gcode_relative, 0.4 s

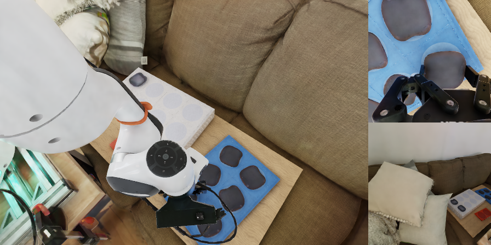R 310 -394 227, -1 -1 -100, -74 67 0, 73. Camera 278 -518 880, 30 42 -86, 70 -71 -11

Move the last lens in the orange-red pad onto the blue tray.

G91 G1 X-0.2 Y-1.0 Z-8.7 A0.0 B0.0 C0.0 S34.0
